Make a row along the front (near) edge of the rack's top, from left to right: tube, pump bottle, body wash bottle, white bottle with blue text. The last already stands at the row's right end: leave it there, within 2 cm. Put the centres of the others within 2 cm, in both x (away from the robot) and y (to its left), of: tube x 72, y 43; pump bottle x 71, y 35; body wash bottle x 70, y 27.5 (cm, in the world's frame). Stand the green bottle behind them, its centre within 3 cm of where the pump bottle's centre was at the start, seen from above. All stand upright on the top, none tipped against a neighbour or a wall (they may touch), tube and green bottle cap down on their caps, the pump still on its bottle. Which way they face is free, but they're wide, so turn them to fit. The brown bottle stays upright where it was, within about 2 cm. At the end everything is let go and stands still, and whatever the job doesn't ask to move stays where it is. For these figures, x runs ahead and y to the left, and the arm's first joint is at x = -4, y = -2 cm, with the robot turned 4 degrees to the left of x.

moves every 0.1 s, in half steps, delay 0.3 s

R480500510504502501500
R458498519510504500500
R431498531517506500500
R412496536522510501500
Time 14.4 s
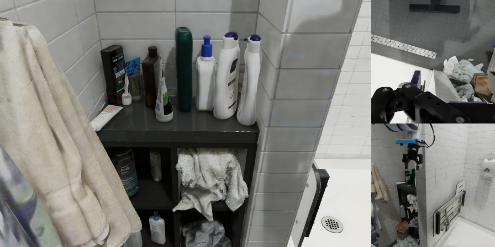C532 R592526342506597477403500478088e619451243

R403496539523510502500
R401494541523512502500
R402494544522512504500
R403492545522512504500
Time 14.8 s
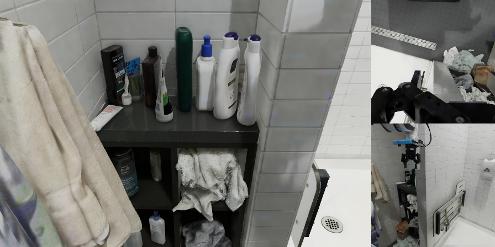C532 R583526346505599485402502479088e618451243

R429494537516510502500
R431494538516510502500
R429494541517512500500
R417494547523512500500
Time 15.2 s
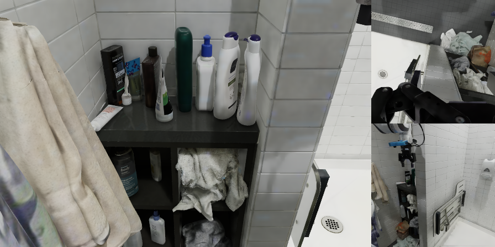C532 R569526351503600496401503484088e616451244

R435494536517508498500
R432494537517508498500
R429494541518510499500
R417492547522512501500
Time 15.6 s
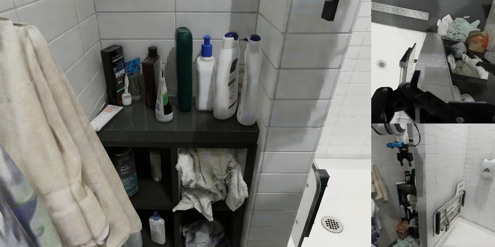C532 R559525356502600505401503488088e614451246

R434494538517510500500
R430496540517508500500
R425494543520510500500
R414492548522510501500
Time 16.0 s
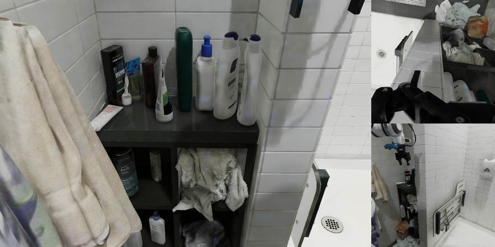C532 R548525361502599514400503492088e612452250

R431494538517508500500
R428494539517508500500
R425494543519510502500
R413492549522512501500
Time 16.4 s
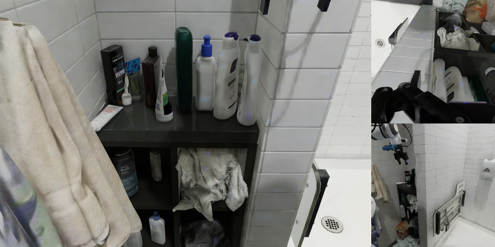C532 R538524365502597524400504496088e609452254

R429496537516508502500
R425496539516508502500
R422494544519510502500
R410492550523510502500
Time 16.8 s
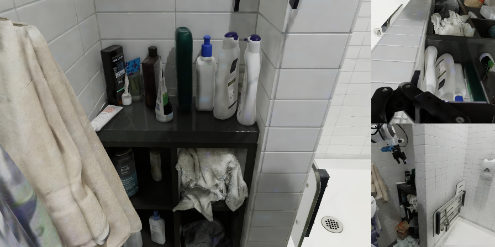C532 R528524370503594533400504500088e606454259

R425494539516508502500
R425496539515508504500
R431494541515508504500
R434492541516508502500
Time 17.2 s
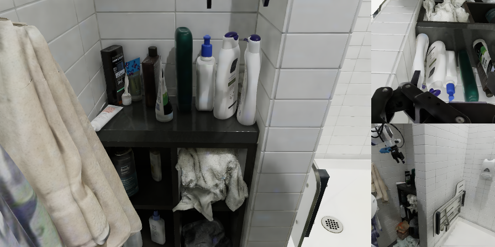C532 R517523375505591541400503503088e602456264

R436494535515508504500
R445496529512508501500
R456496525509506502500
R466496522507506500500
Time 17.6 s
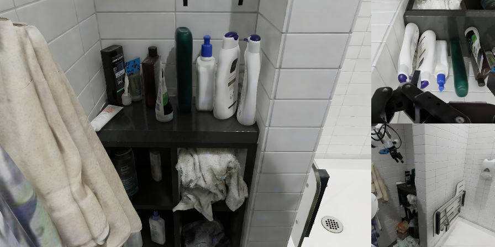C532 R508523379505588548400502506088e597459270

R474496521507506500500
R480494517506506499500
R481496516506506499500
R482496514507506498500
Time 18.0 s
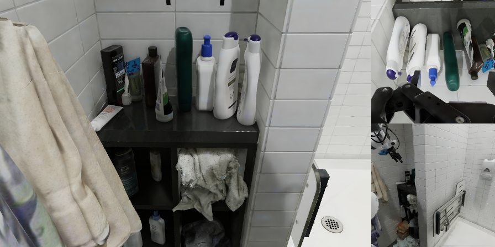C532 R502523382504585552400500508088e594462273

R483496512507506498500
R490498510504506498500
R497498508502506497500
R502496507501506496500
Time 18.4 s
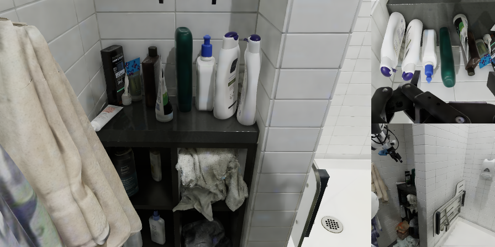C532 R498522384504584554400499508088e592463275

R504496505501506496500
R504496505
R504496505
R502498504
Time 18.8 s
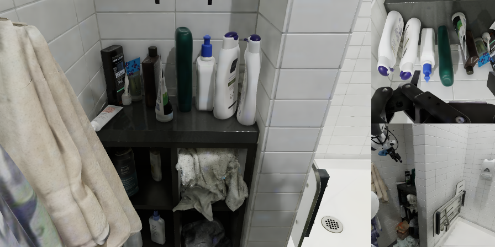C532 R497523384504583555400499509088e591464276

hold
hold
hold
hold
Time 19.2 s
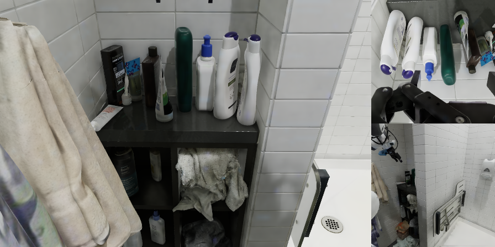C532 R497522385506583555401500511088e590465276

hold
hold
R493518512500496500467
R486538525502492501467
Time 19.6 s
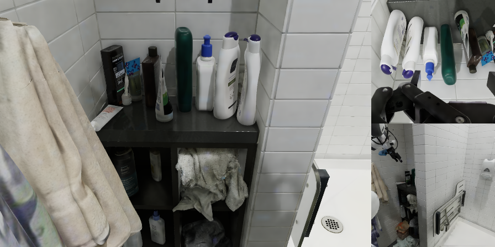C532 R497522385507583555401501511088e589465277

R475560539502488501470
R467574550500484503479
R462582557500482503489
R468560549500484503500
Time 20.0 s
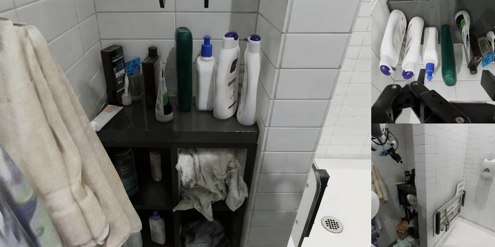C532 R497525386507583555401501511071e589466278

R467556550500482503500
R466554552503480502500
R462562557503480502500
R469550547500482503500
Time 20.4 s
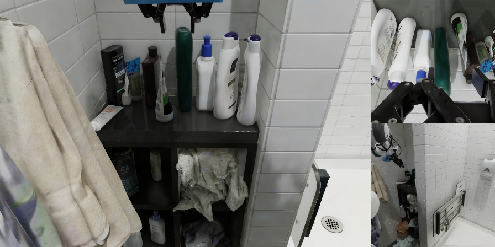C532 R494536392504583556400501506055e586471283

R468554549500482503500
R468550549500482503500
R468548549502482504500
R471544545502484504500
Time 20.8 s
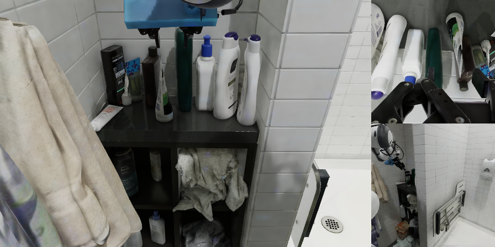C532 R490545398501583556400501500055e583476288

R475536539502486504500
R479528534502488504500
R483518530503488502500
R485514526503488502500
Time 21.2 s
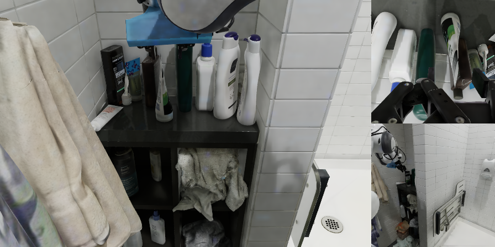C532 R487553404498583556400501495055e580482293

R485510524500490503500
R486510522500490503500
R486510522500490503500
R486512519500490503500
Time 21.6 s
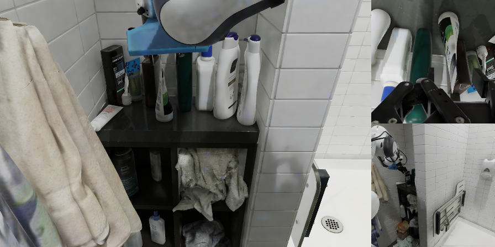C532 R485557407497582556400501492055e579486295

R488508516502490504500
R489504512502492504500
R493500510502492504500
R494496508500494503500
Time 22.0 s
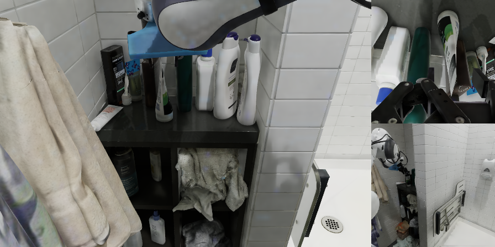C532 R484560408496583556400502491055e578489296

R494494508500494503500
R494494508500494503500
R495498506500494503500
R499500504
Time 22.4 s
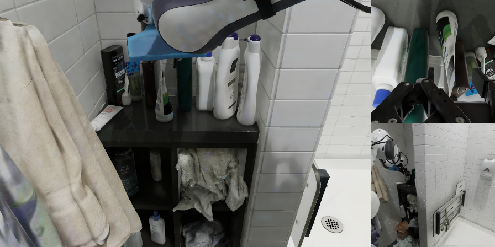C532 R484560409495582557401501490055e578489297

hold
hold
R501502496
R498502493
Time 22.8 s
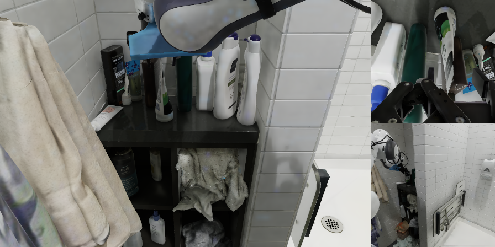C532 R483559410493582557401501488055e578490297

R498502493
R499502494
R499500494
R501500496
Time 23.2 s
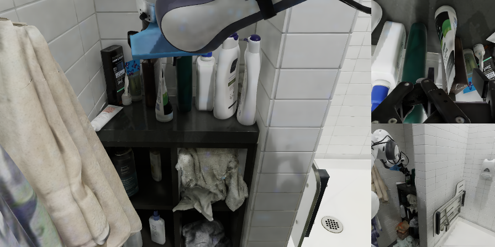C532 R483560411493582557401500487055e578490297

hold
hold
hold
hold
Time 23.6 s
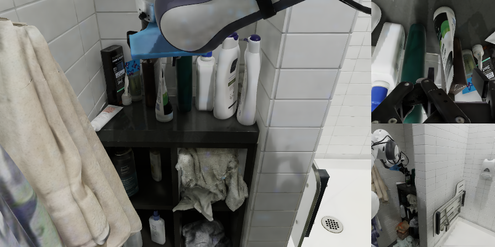C532 R483560410493582557401500487055e578490298

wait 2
R500514510
R500532520
R497546530
R494554538
R489540537
R487534538
R484526538
R486518532
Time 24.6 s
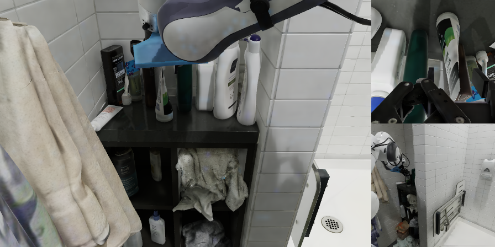C532 R484566412493583555401500487055e578493299

R487514530
R487512528
R488508523
R489504522
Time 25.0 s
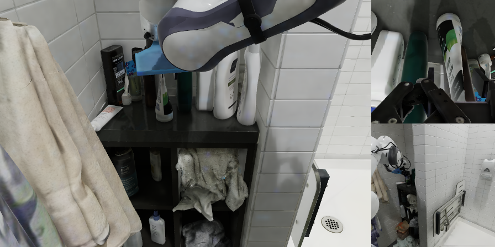C532 R484570414493583555401500487055e577497301

R488502519
R488500516
R489500514506500499460
R490500513506500499460
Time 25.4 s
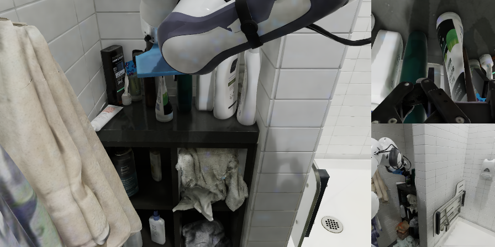C532 R483572416493583555401500487055e576499302

R492500511504500501460
R494502508503500500460
R496500505503500500467
R499500504500500500476
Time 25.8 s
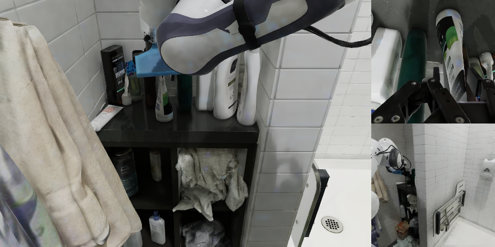C532 R483571417493583556401500487038e575500302

R502498501500500500486
R503498500500500500488
R503498500500500500489
R503498500500500500489
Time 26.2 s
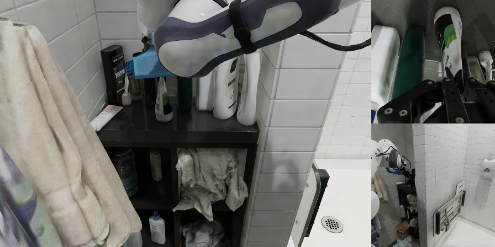C532 R482572418493582557401500487012e574502302

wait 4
R501490498
R501482498
R501474498
R502468497
R504472495
R503478492
R505486494
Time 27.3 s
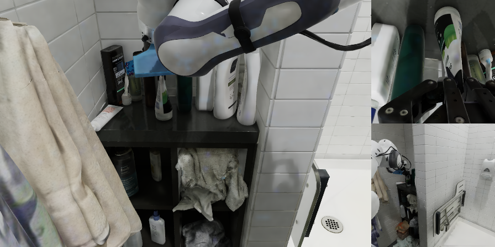C532 R482571418492582557401500487010e574502302

R506490492
R506492492
R506492492
R506492492
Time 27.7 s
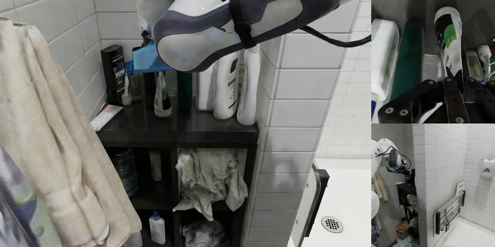C532 R481569419492581558401499487010e575501302

R506494492
R506496492
R503500492
R500504493
R501504496
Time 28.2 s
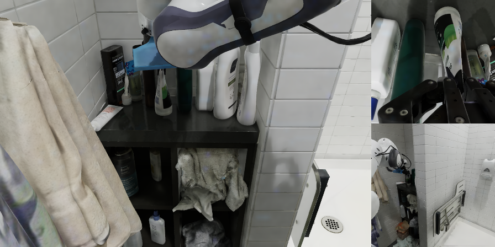C532 R482567418492581557401500487010e575500302

R501504498
hold
hold
hold
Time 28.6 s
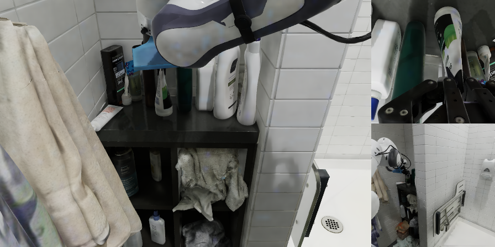C532 R482568418493582557401500487010e575500302

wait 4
R497498488
R496498479
R495496476
R496502482
R496508489
